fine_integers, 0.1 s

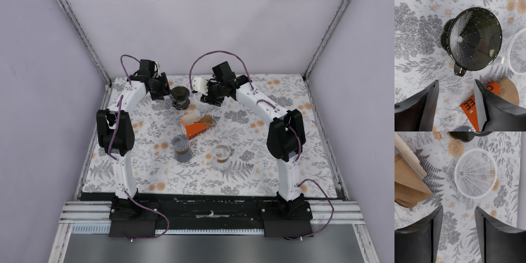R 464 -19 174, 39 54 -74, 91 -13 39, 45. L 516 193 138, 56 -27 -78, 6 -93 36, 46. Camera -162 6 947, 50 4 -86, 1 -100 -4
46376,-1919,17439,-20038,-19969,-10764,4531,51608,19274,13759,26782,2331,8075,4598

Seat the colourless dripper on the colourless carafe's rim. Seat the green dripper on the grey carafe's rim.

48176,297,13140,-19195,-21535,-10219,4042,54793,20121,12216,26472,3373,6725,4002
